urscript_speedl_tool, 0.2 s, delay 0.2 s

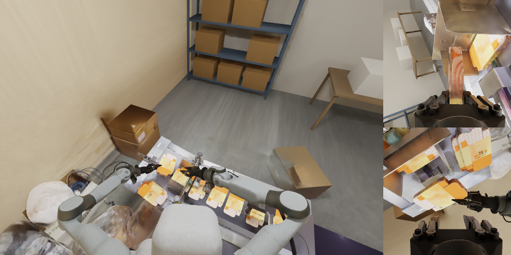R -39 1014 606, -71 52 49, -69 -33 -65, 49. L -223 1140 708, 77 41 49, -46 89 -2, 24. Camera 1362, 1 71 70, 100 -1 0

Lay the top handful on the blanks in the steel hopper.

speedl(in_tool([0.001, 0.000, 0.002, 0.01, -0.02, 1.69]), a=5) # right
rq_move(112) # right
speedl(in_tool([0.011, 0.075, 0.048, -0.05, 0.30, 0.51]), a=5) # left
rq_move(255) # left
